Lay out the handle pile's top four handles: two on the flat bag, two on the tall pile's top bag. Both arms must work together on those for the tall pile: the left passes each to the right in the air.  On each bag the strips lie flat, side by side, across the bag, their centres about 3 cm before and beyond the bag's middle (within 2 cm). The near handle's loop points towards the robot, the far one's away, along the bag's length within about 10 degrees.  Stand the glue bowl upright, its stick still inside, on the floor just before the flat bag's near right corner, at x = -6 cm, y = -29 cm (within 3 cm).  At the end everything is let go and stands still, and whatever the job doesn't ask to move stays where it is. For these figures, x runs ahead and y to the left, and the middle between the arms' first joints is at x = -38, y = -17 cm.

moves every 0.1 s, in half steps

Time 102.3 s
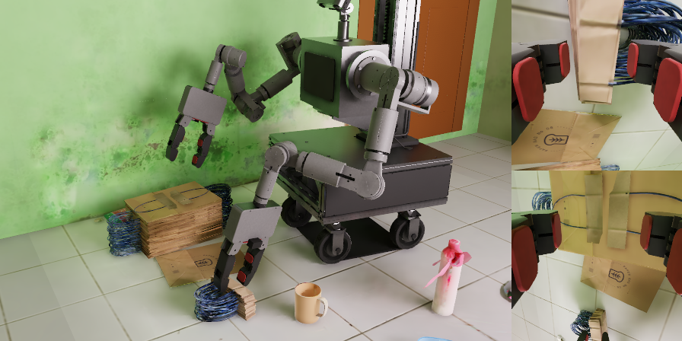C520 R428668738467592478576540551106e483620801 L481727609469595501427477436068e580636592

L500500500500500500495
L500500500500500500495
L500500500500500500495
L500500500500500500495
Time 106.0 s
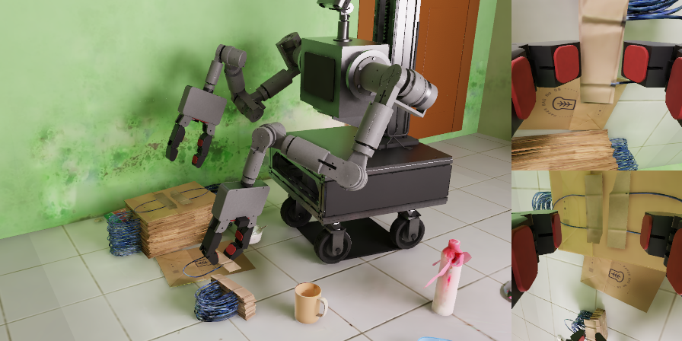C520 R428668738467592478576540551106e483620801 L470716628469595508423481439020e566630598

L430542614510514503500e452490555
L431540616508514506500e453486559
L431538618506514506500e454482561
L438534611505516507500e454478563
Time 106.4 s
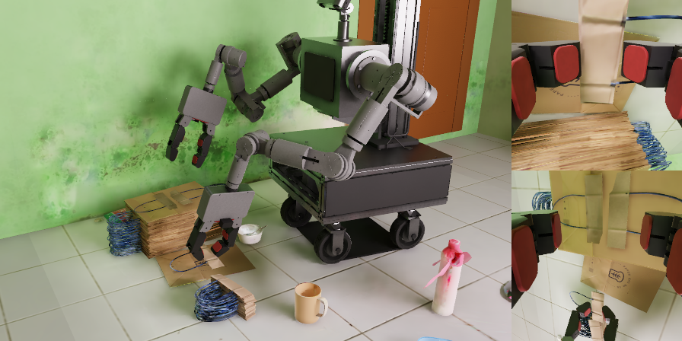C520 R428668738467592478576540551106e483620801 L456725652468593517418481447020e556627611

L442526601503514508500e461476558
L450522586501512508500e464476555
L458514574501512508500e472478548
L464510560501510508500e478480540
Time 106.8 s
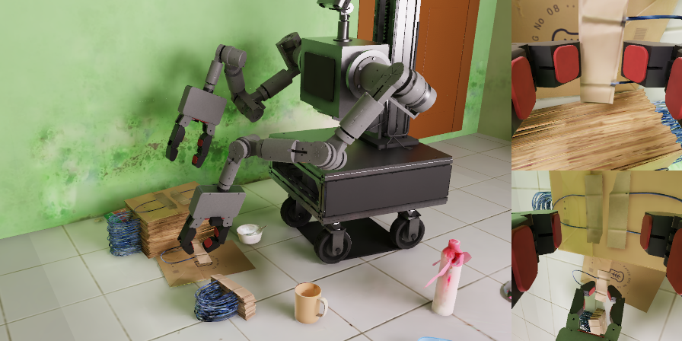C520 R428668738467592478576540551106e483620801 L446730670465591521414477454020e550623621

L473506544500508506500e482482532
L485502524e490488519
L495500510e495494510
L499500503500500500508
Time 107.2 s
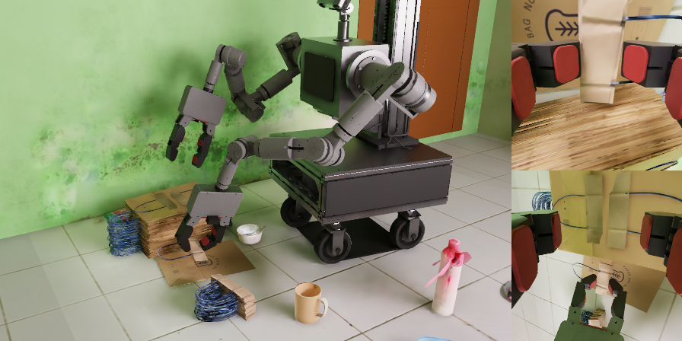C520 R428668738467592478576540551106e483620801 L444731675463590521413475457019e548621625

hold
hold
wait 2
L495514498e498498507
L490546497504500501500e498498524
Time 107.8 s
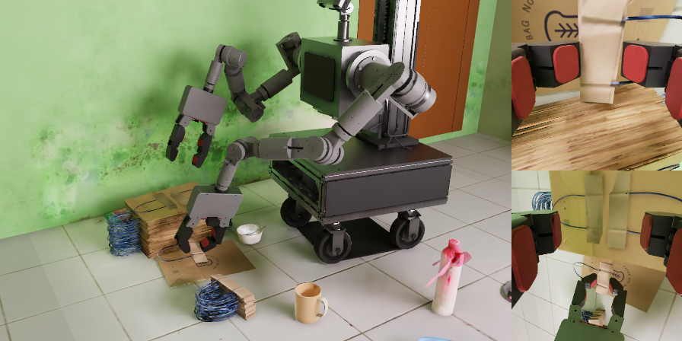C520 R428668738467592478576540551106e483620801 L443733674463590522413475457019e547620626

L497572499507502502500e501500534
L504560505e500500525
L506528506e499498515
L501504502
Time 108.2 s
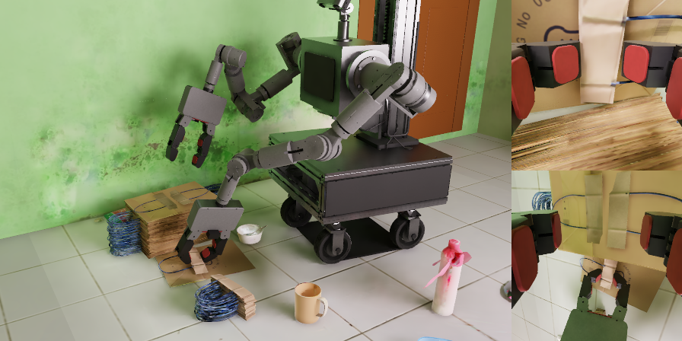C520 R428668738467592478576540551106e483620801 L444743675463590524413476457017e548621631

L501500502502500499495
L500500500500500500495
L500500500500500500495
L500488500500500500540
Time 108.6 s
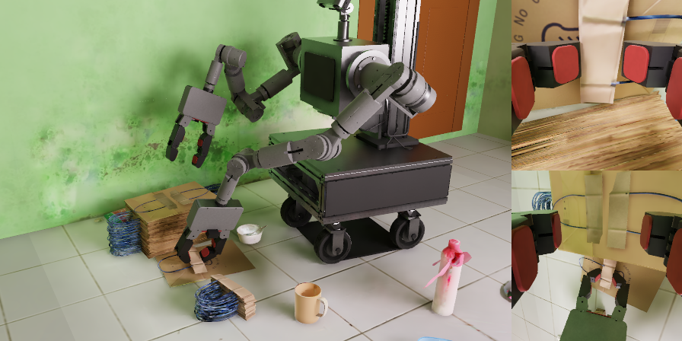C520 R428668738467592478576540551106e483620801 L443742675463589525413476457018e548621630

L500476500500500500540
L500472500500500500540
L501486497500500500540
L503486497499500498540e495494480
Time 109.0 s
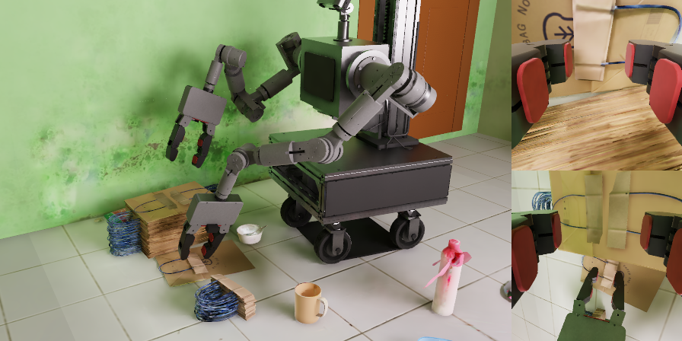C520 R428668738467592478576540551106e483620801 L443738675463589525413476457089e549622628

L501478497499500498525e494492477
L499472498500500500510
L499472498
L501472497
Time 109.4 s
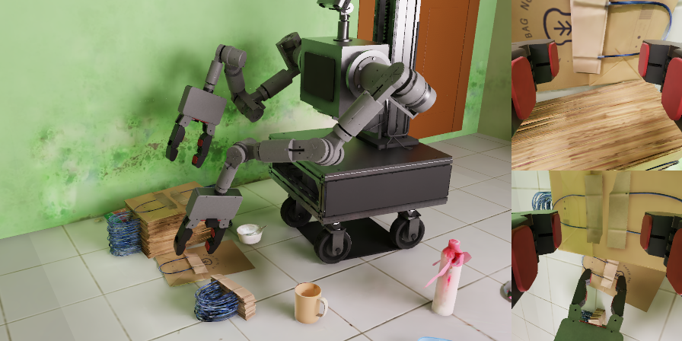C520 R428668738467592478576540551106e483620801 L443732675463589525413476457106e548621625

L502482499
L500494500
hold
hold
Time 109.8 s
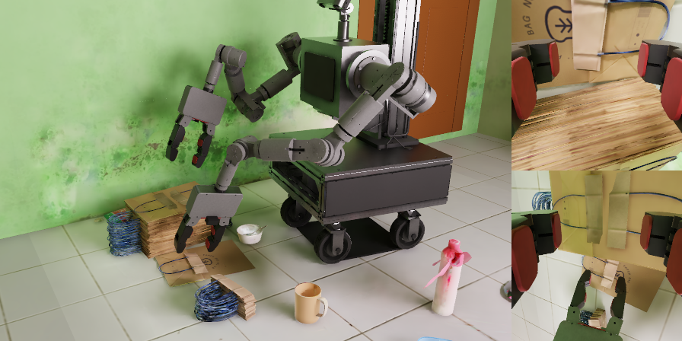C520 R428668738467592478576540551106e483620801 L443730675463589525413476457106e548621624

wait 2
L504500494e501502497
L514500480496498495500e502502495
L530502458490496491500e501500496
L543500436485492488500e503504490
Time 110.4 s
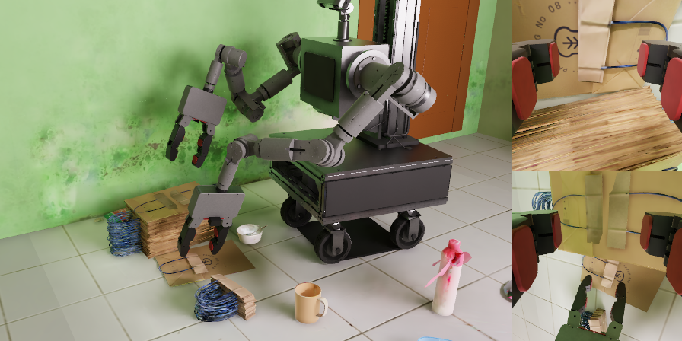C520 R428668738467592478576540551106e483620801 L448730669467592520413478456106e549622623

L550494419482490485500e505504490
L559490398479488482500e504502488
L567480389477486483500e505504485
L569470378475482483500e509506482
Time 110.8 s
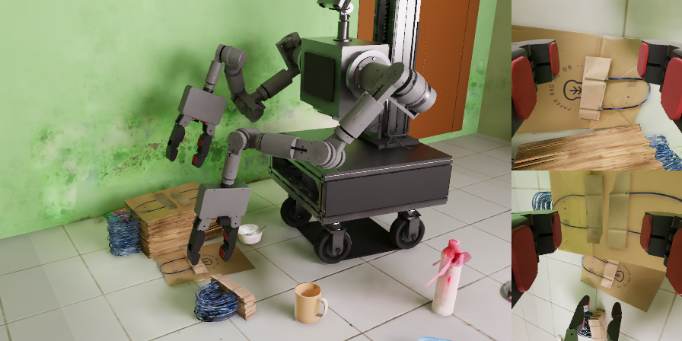C520 R428668738467592478576540551106e483620801 L461727648477597503415482451106e550622620

L574464374475480483500e507506485
L573458377476478487500e509506484
L572452381476478487500e509506484
L569454395479480488500e504502488
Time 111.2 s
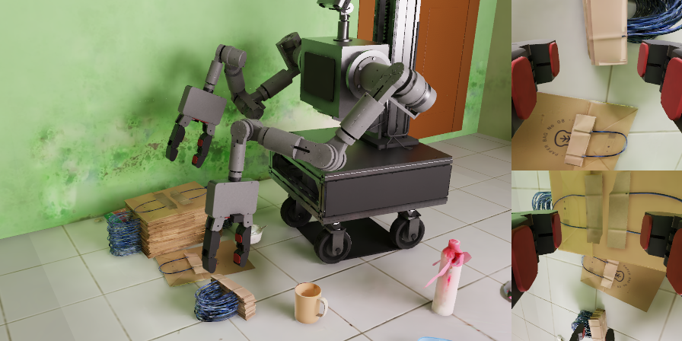C520 R428668738467592478576540551106e483620801 L476718623489598483421481441106e551623617

L557458416482482491500e505502490
L544466438487486494500e504502492
L527480463492492496500e502502495
L512494485e503502497
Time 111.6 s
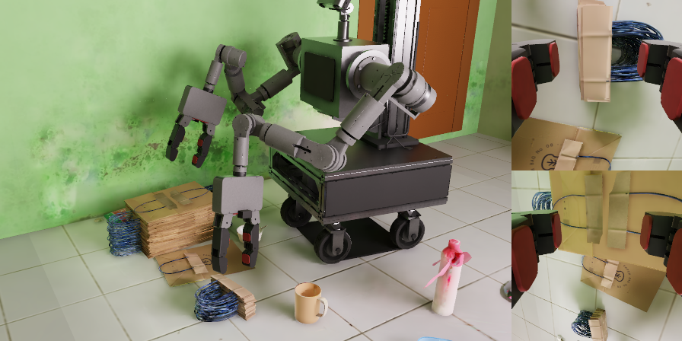C520 R428668738467592478576540551106e483620801 L483712611494596474426478437106e551623616

L503498497
hold
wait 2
L494520500e501502502
L483562500e501504508
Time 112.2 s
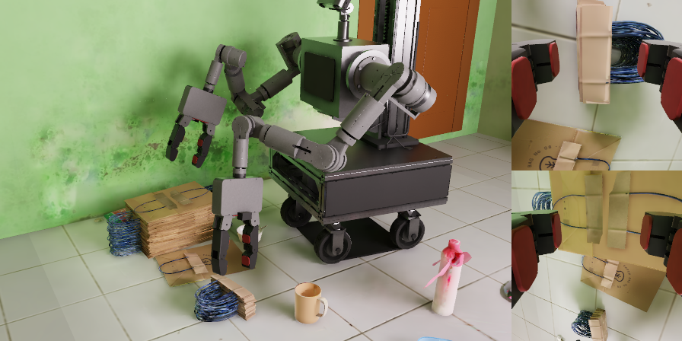C520 R428668738467592478576540551106e483620801 L483716610494596474426478436106e552624616

L478590497e502506512
L483574495e501504510
L491534499e501504504
L498508501
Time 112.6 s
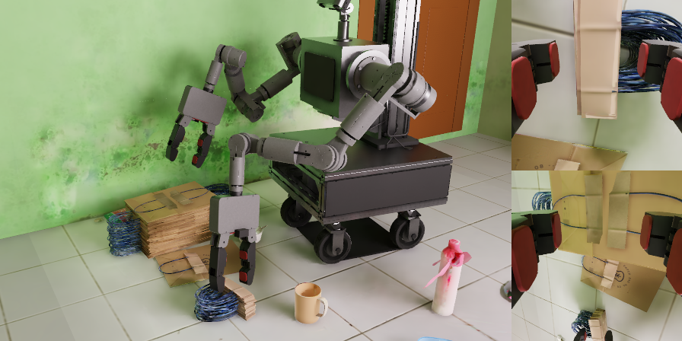C520 R428668738467592478576540551106e483620801 L481728610495596474426479436106e552624618

L498500501
hold
hold
L502500499e503504497
L502504493e506506494
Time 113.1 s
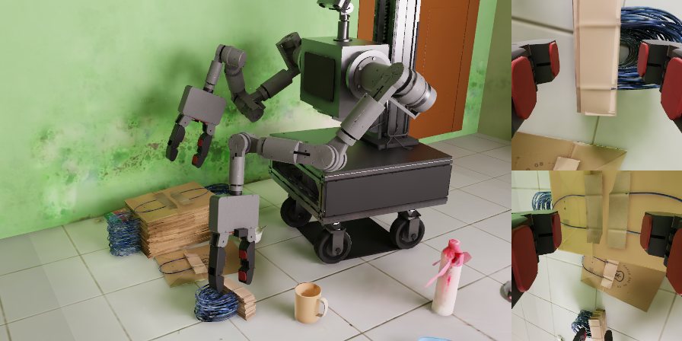C520 R428668738467592478576540551106e483620801 L480728610494597474426479436106e552624618

L499506492500502500500e506504494
L500502494e504504494
hold
hold
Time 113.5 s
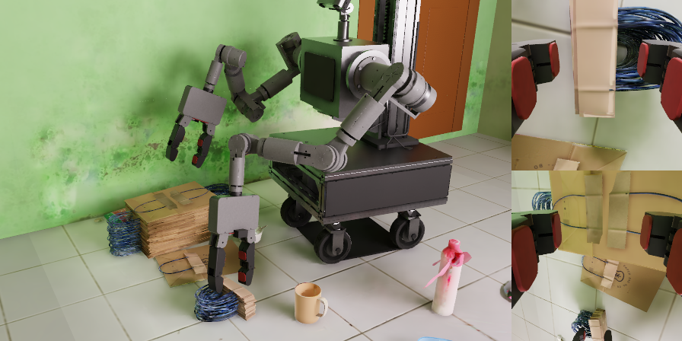C520 R428668738467592478576540551106e483620801 L480728610494596474425478437106e552624618

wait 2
L502500499500500500495
L500500500500500500495
L500500500500500500495
L500500500500500500495
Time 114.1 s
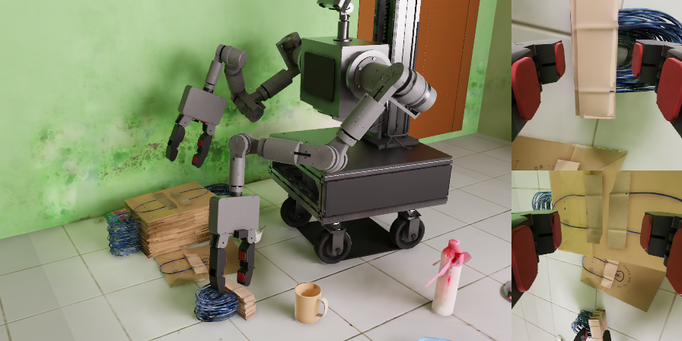C520 R428668738467592478576540551106e483620801 L480728609494596474425479437092e552625617

L500500500500500500495
L501500502500500500495
L500500500500500500495
L498500501500500500495
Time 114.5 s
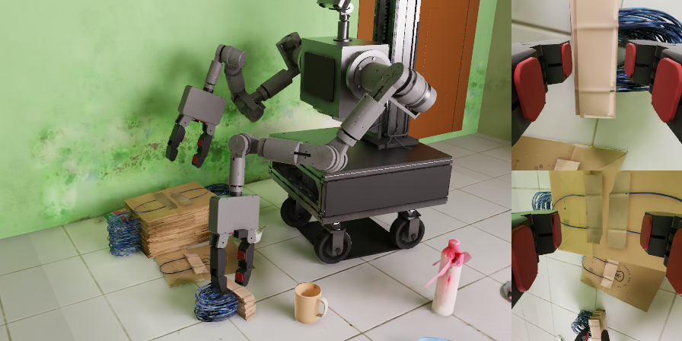C520 R428668738467592478576540551106e483620801 L480728609494596474425479437078e552625617

L500500500500500500495
L500500500500500500495
L500500500500500500495
L500500500500500500495
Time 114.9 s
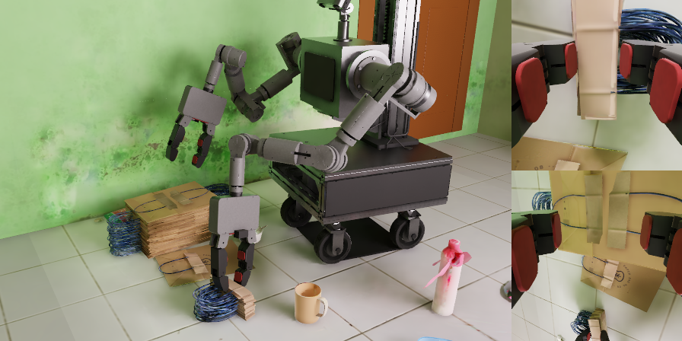C520 R428668738467592478576540551106e483620801 L480728609494596474425479437064e552625617

L500500500500500500495
L500500500500500500495
L500500500500500500495
L500500500500500500495
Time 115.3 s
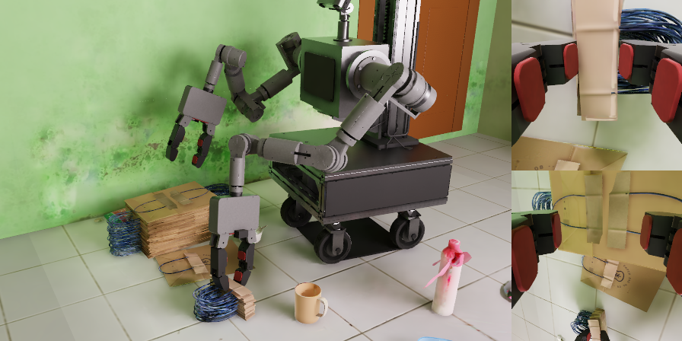C520 R428668738467592478576540551106e483620801 L480728609494596474425479437054e552625617

L500500500500500500495
L500500500500500500495
L500500500500500500495
L500500500500500500495
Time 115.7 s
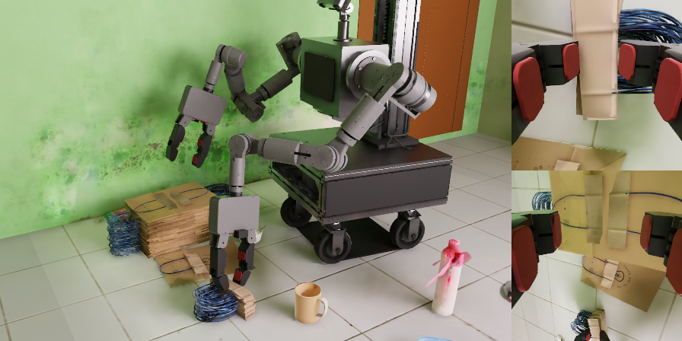C520 R428668738467592478576540551106e483620801 L480728609494596474425478437037e552625617

L500500500500500500495
L500500500500500500495
L500500500500500500495
L500500500500500500495
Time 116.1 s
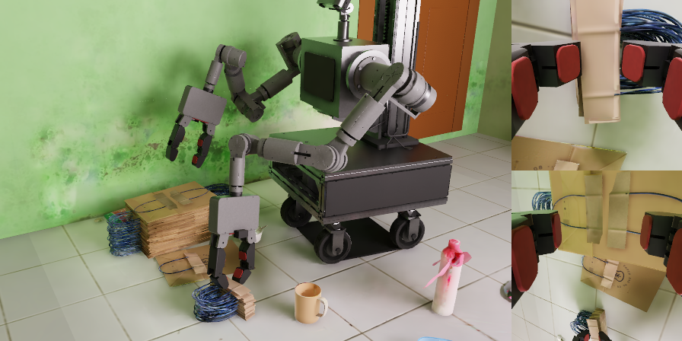C520 R428668738467592478576540551106e483620801 L480728609494596474425478437024e552625617

L500500500500500500495
L500500500500500500495
L500500500500500500495
L500500500500500500495
L500500500500500500508
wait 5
L498476505e497496499
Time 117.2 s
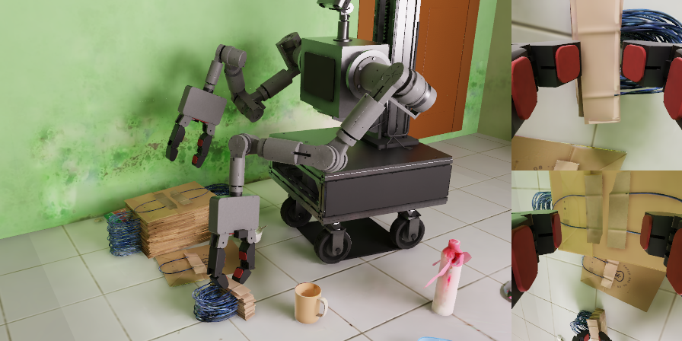C520 R428668738467592478576540551106e483620801 L480728609494596474425478437022e552624617

L496422514e487484500
L496384518e479474501
L500404513e483476500
L502456506e493490498
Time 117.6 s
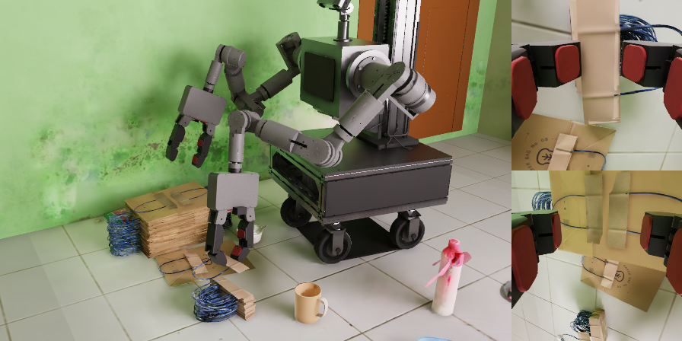C520 R428668738467592478576540551106e483620801 L479709611493596474425478437022e548620618

L501492502
L502500499
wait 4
L501500502e502502499
L499500503500504500500e502502499
L498502505502508499500e502502499
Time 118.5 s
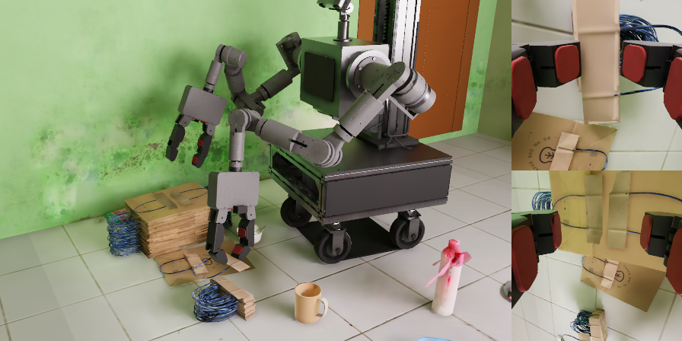C520 R428668738467592478576540551106e483620801 L480709612493596474424478438022e548620618

L498506507501510497500e500500500
L497506510501512497500e499498503
L495506510503518497500e499500503
L495508515502522495500e499500503
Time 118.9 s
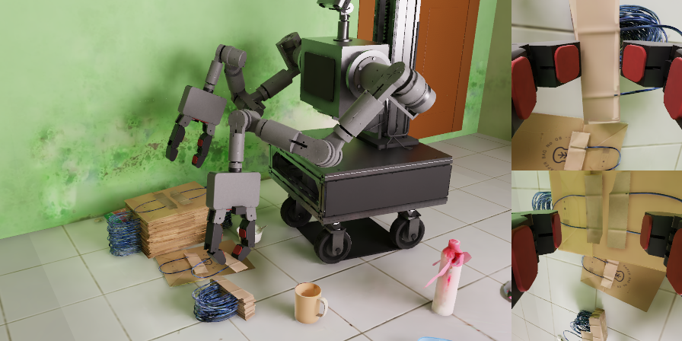C520 R428668738467592478576540551106e483620801 L479710614493597476417481447022e549620618

L495510517502522495500e497498503
L495510517502524495500e499500503
L494512519502528495500e499500503
L493512522504532494500e499500503
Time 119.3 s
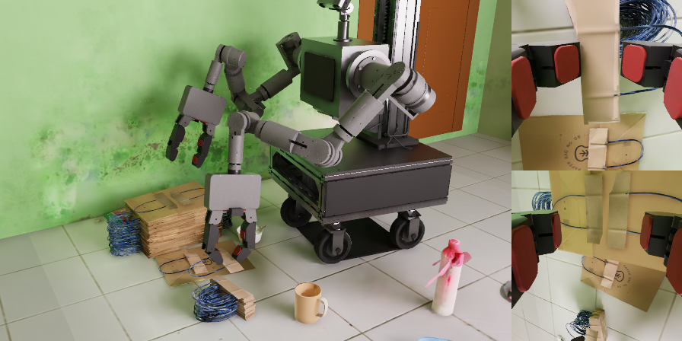C520 R428668738467592478576540551106e483620801 L478712618492598479408485464021e548620618

L492512524504534494508e499500503
L492514526504536494500e499500504
L490514527504538494500e499500504
L490514527504540494500e499500503
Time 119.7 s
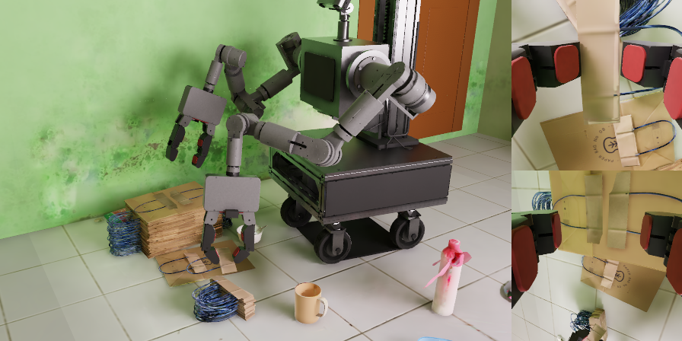C520 R428668738467592478576540551106e483620801 L476715623492598484401490491021e548620619

L492514531505542496500e501500502
L490514531505544496500e501502502
L490516531505546496500e498500505
L491514533505546496500e499500504
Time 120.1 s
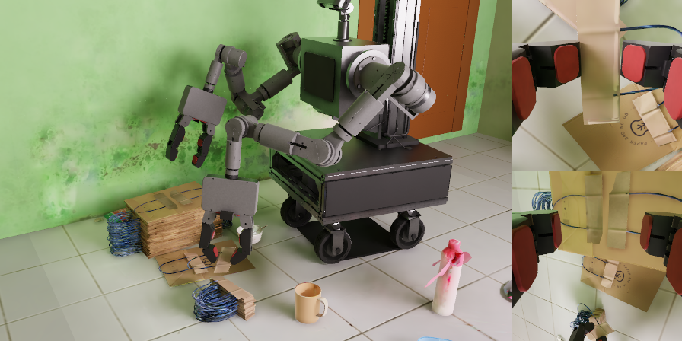C520 R428668738467592478576540551106e483620801 L474719629491599490403493524021e548620619

L489516536505546496500e498500505
L489514536504548499500e499500504
L489512536504550501500e503504501
L489512536504550501500e501500502
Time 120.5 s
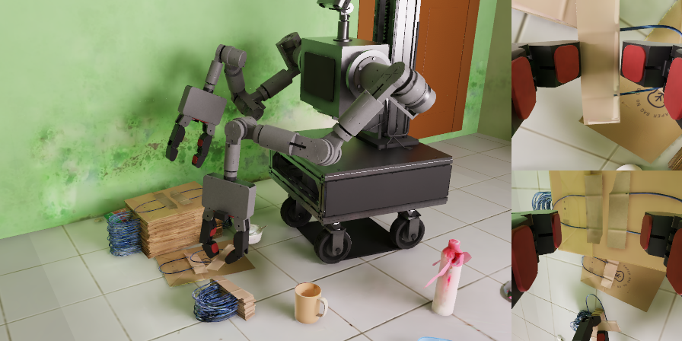C520 R428668738467592478576540551106e483620801 L472721637489599497418493557021e548620620

L490514538504550501500e499500504
L488514538504552501500e500500506
L488512538505552502500e499500504
L492512537505550502500e501502502
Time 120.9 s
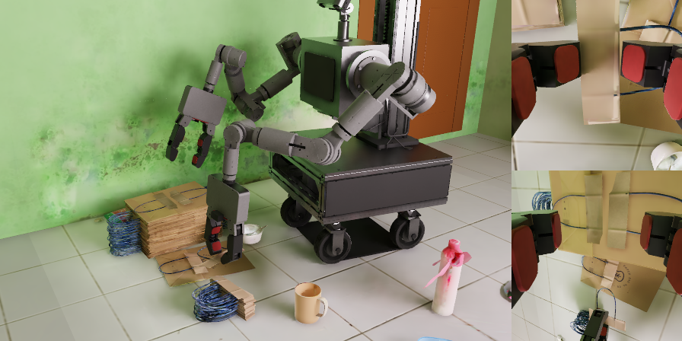C520 R428668738467592478576540551106e483620801 L470724645489599504445490583021e548620621

L490512538504550505500e501502504
L488510538505550507500e501502504
L490510538505550507500e499500504
L489510536503550508500e499498504
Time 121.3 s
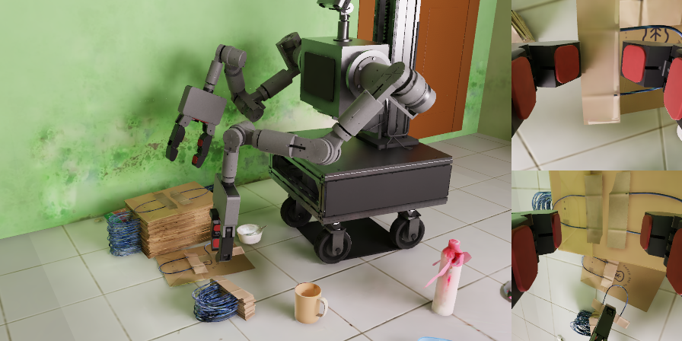C520 R428668738467592478576540551106e483620801 L468726653487599511481486597021e548621622

L489510536503550508500e498498505
L489508536503548508500e498498505
L490506538503548509500e499500504
L489504536502546512500e503504503
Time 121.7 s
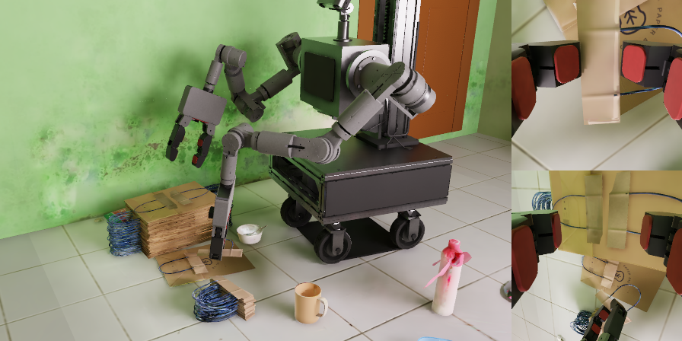C520 R428668738467592478576540551106e483620801 L466728660486597518518485597021e548620623

L491506533502544512500e501502504
L492506532501544510500e499500504
L490504531501544510500e498498505
L489504529502542512500e499500504
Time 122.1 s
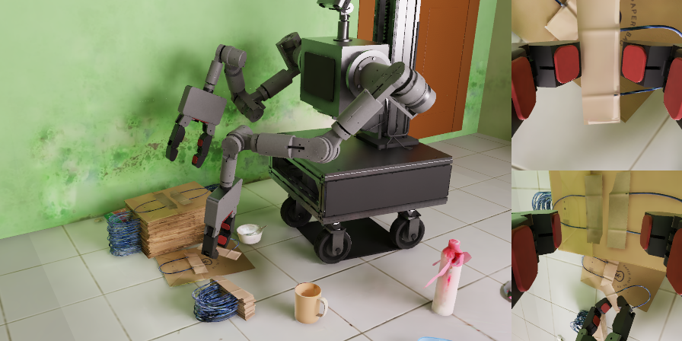C520 R428668738467592478576540551106e483620801 L464729667485596524550487586021e548620624

L490504527500538513500e503504501
L490502527500536513500e503504501
L490502527500536513500e501502502
L492502524500534513500e501502502
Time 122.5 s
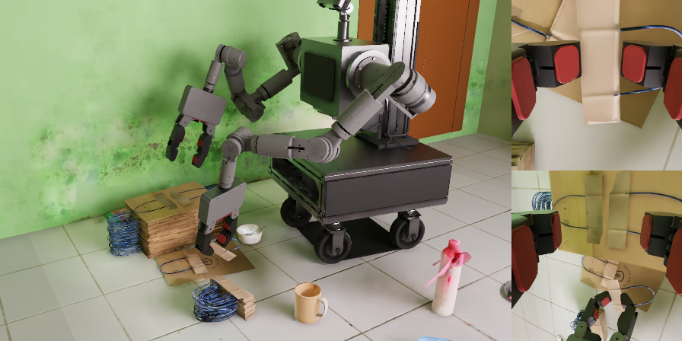C520 R428668738467592478576540551106e483620801 L462730672483594528572493569021e548620624

L492502524500532513500e501502502
L493502522500530511500e501500502
L492502520500528511500e499500503
L493502517501526510500e503502501
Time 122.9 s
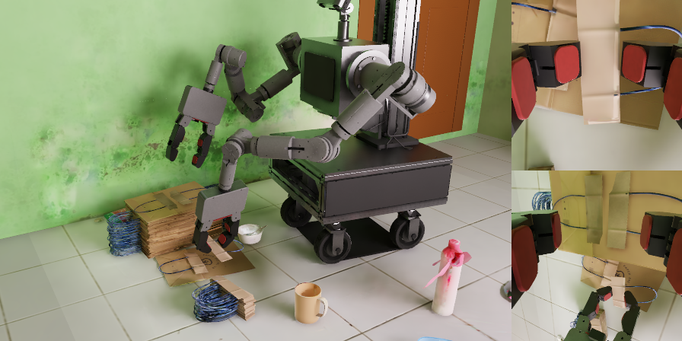C520 R428668738467592478576540551106e483620801 L461731676482593532586499551021e548620625

L493500517501522510500e503502501
L495500515499520509500e503502501
L494500513499518509500e501500502
L495500510500516506500e500502500
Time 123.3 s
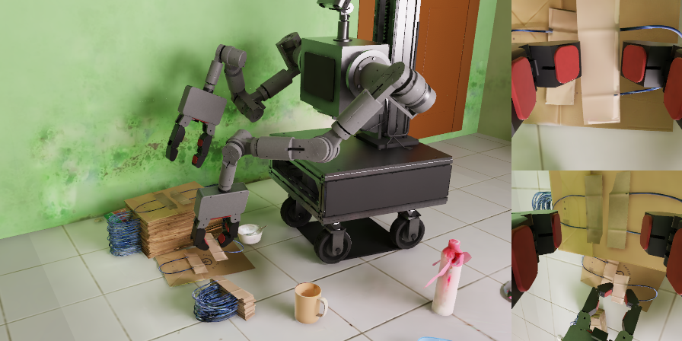C520 R428668738467592478576540551106e483620801 L459731679481592534592505539021e548621625

L496500508500512506500e501500502
L498500507499510504500e502504499
L498500505499508503500e498498501
L498498505e500500500
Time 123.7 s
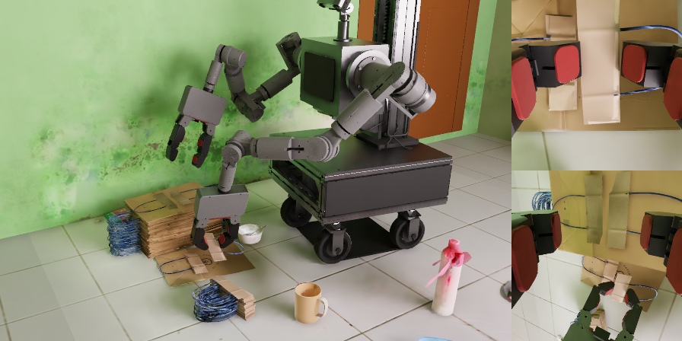C520 R428668738467592478576540551106e483620801 L459731680481592535594507533020e548620626

Le504504499
hold
hold
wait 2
L499524503501500504500e509512501
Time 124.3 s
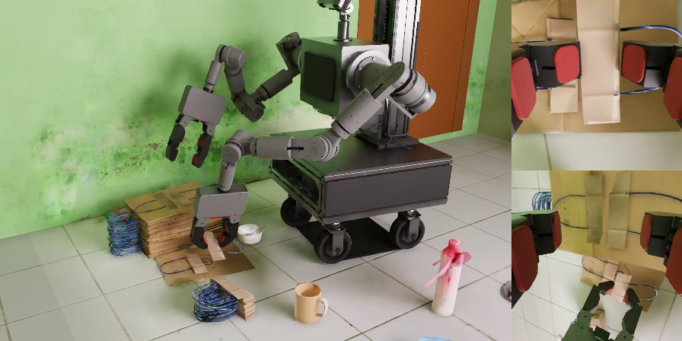C520 R428668738467592478576540551106e483620801 L458731681479591536594509532020e548620626

L496564506500498506500e514522510
L498572507500498506500e512516517
L501538504e507510508
L501508502
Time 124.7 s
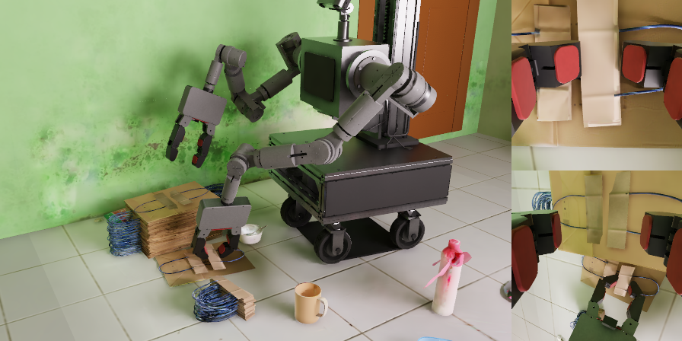C520 R428668738467592478576540551106e483620801 L459742681477591535594511533020e550623628

hold
hold
hold
L501488502500500500540
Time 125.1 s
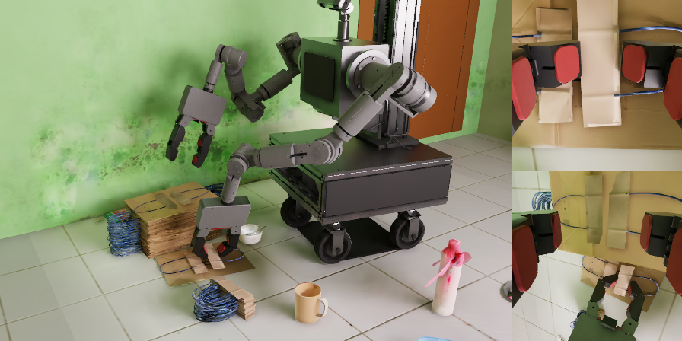C520 R428668738467592478576540551106e483620801 L458741682476590536594512533027e550623628

L500476500500500500540
L500472500500500500540
L501472497499500498540
L502472499499500498539e494492472
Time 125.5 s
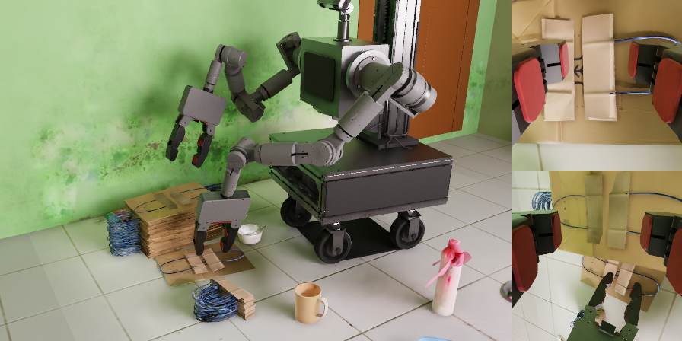C520 R428668738467592478576540551106e483620801 L459735682477591536594511533095e551624626

L502474499500500500519e495492468
L500472500
L499472498
L501482497
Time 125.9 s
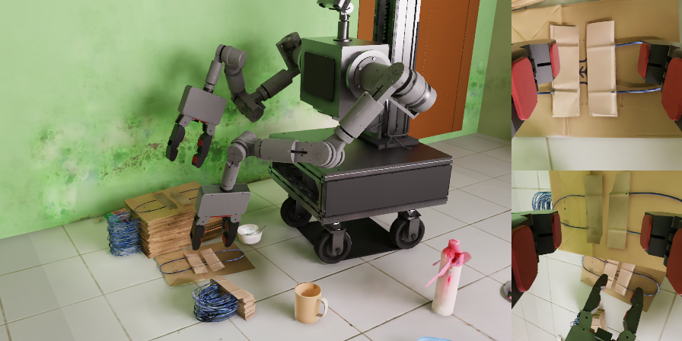C520 R428668738467592478576540551106e483620801 L458729682476590536594512533106e550623622

L499492498
Le496494489
Le496494489
hold
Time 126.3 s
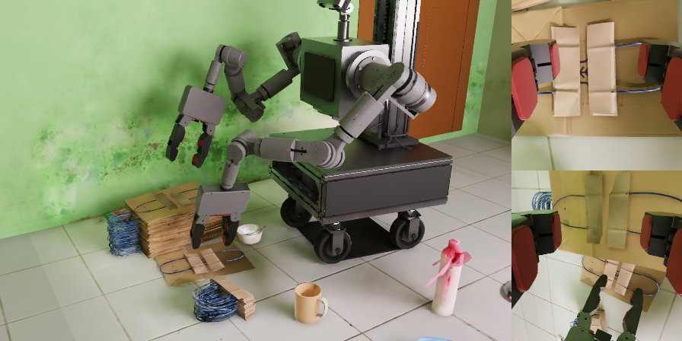C520 R428668738467592478576540551106e483620801 L458729682477590536594511533106e549622620

hold
hold
L503494497e502502495
L509480488e508506480
L515464478502498499500e515510465
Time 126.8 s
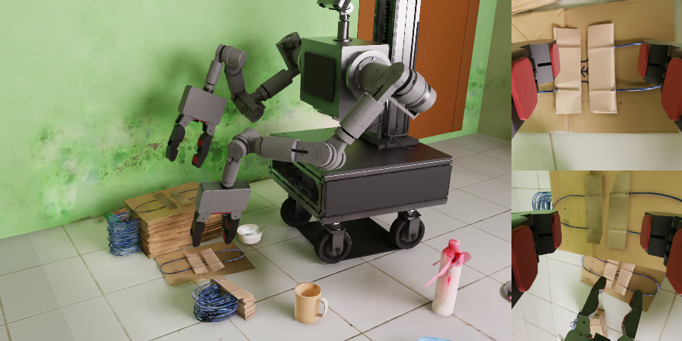C520 R428668738467592478576540551106e483620801 L459725681476590536594512533106e551623617

L526450465e522512450
L538442457e527512444
L545444454e529510443
L547448454e528508448
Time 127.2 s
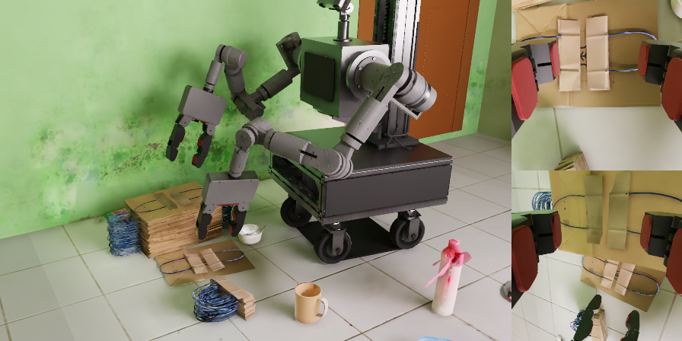C520 R428668738467592478576540551106e483620801 L466713672476590536594512533106e556625607

L539458465498502501500e522504460
L527476475e514502474
L513492489e505500490
L504500499
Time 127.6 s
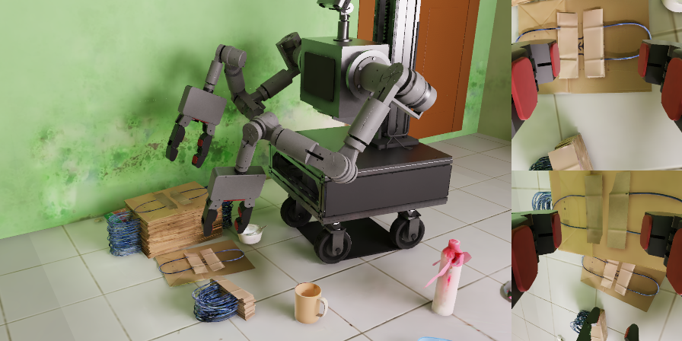C520 R428668738467592478576540551106e483620801 L471708668476590536594512533106e559626602

hold
hold
hold
hold
